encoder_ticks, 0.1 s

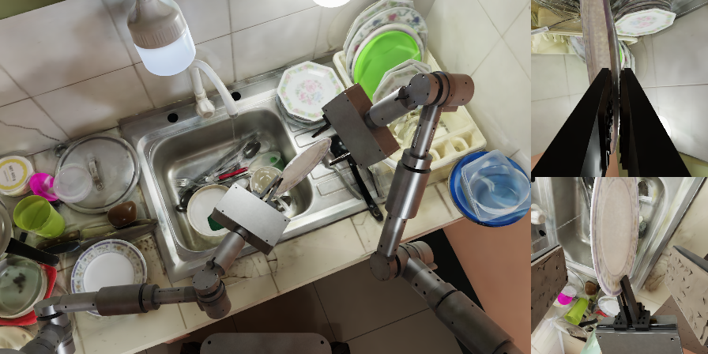R joints 163 -116 -49 -86 -4 132 64, 505 -120 341, 9 38 -92, -78 -54 -30, 63. L joints 58 98 -32 -108 30 65 123, 457 -11 247, 81 -48 -33, 54 83 12, 3. Camera 68 33 1258, 37 -2 -93, 0 -100 2
3908,727,1496,1071,1998,3552,2782,63,2707,3163,1679,825,2389,2787,3453,3

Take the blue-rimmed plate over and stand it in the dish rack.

3907,726,1496,1079,1999,3544,2778,53,2707,3163,1679,825,2389,2787,3453,0
